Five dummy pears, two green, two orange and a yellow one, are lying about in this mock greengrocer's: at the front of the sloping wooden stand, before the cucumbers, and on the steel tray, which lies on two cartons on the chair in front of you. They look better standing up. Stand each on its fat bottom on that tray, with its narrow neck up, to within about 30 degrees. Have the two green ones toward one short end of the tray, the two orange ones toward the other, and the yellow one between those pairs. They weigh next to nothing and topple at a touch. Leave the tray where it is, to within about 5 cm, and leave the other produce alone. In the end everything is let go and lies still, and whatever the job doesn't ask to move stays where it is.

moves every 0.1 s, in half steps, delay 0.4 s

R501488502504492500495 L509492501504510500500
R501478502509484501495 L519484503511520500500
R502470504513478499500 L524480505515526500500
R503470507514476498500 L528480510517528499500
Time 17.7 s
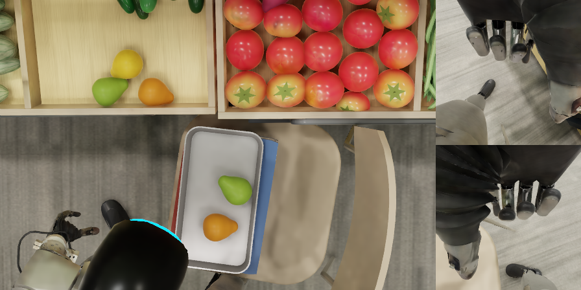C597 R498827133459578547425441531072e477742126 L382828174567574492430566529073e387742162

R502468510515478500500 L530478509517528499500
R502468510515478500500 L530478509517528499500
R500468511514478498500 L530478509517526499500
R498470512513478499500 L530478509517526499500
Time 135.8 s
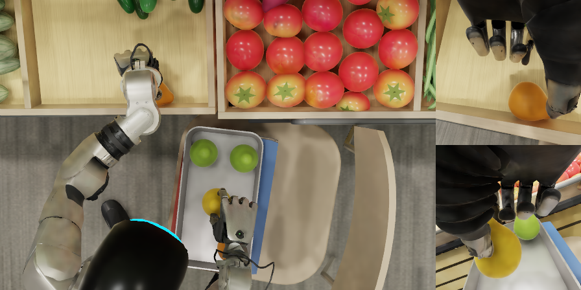C597 R464787195451587510473496404035e480739124 L428785258502586449463548580068e411738218

L502486521503492497500
L502484521503492497500
R500500500 L502486521501492497500
R500502500499498498500 L502486521501492497500
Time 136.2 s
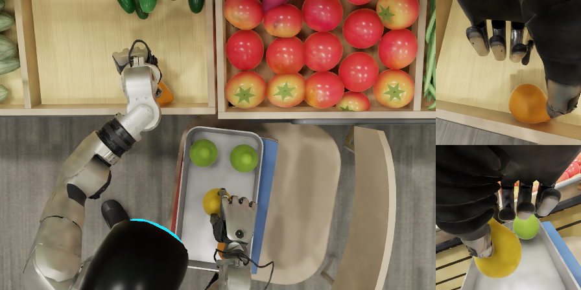C597 R464788195452588509473495404035e480740124 L428785259504585448461549578068e412737219

L502486521501492497500
L502486519503492497500
L503486516503494497500
L504484516505496496500
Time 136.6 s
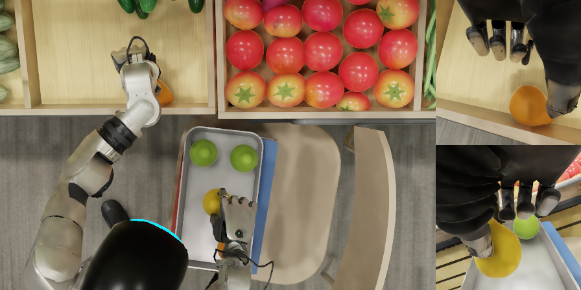C597 R464788195453588508474495404035e480740125 L428785260506585447458550576068e413736220

L506484515505498496500
L507484517505498496500
L506484515505498496500
L503488512
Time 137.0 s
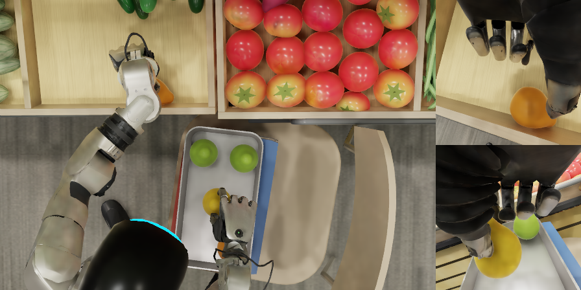C597 R464788195453588508474495403035e480740125 L427785261507584447456550574068e415735221

L502494506
L502494506
L502496504
hold
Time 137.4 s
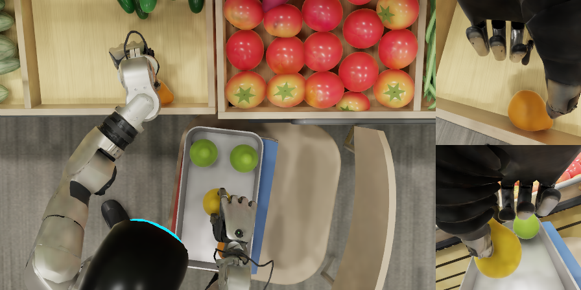C597 R464788195453588508474495403035e481740125 L428784262508585448456550574068e415735221

hold
hold
R498512501499500498500 L497508493502504499500
R498524501 L491516484506506499500
